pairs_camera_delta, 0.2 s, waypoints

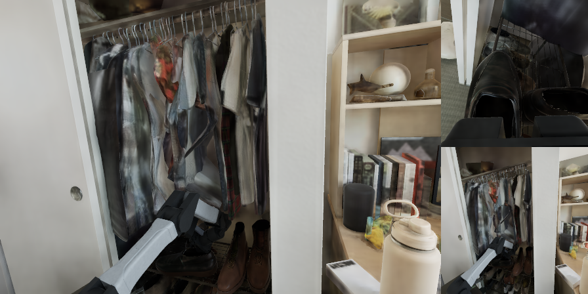R -99 475 974, -66 54 52, 21 -53 82, 5. Camera 492, -6 -98 -18

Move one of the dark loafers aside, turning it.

position x=-5 y=+1 z=-3 rotation rx=-0.5 ry=-0.7 rz=+0.5 grip=-5
